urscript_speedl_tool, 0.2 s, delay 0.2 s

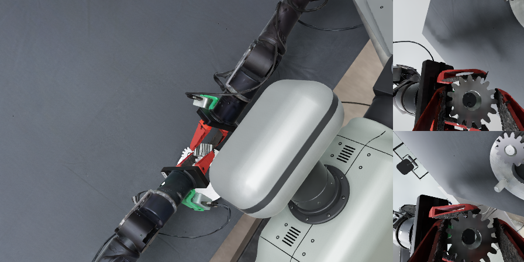R 16 1070 157, -53 48 -71, 71 71 -5, 42. L 13 1069 142, 53 47 70, -70 71 6, 42. Camera 1205, 0 98 18, 100 0 0

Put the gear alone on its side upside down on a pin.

speedl(in_tool([0.002, 0.000, 0.000, 0.00, 0.01, 0.01]), a=5) # right
rq_move(68) # right
speedl(in_tool([0.000, 0.003, -0.001, 0.03, -0.01, 0.01]), a=5) # left
rq_move(255) # left
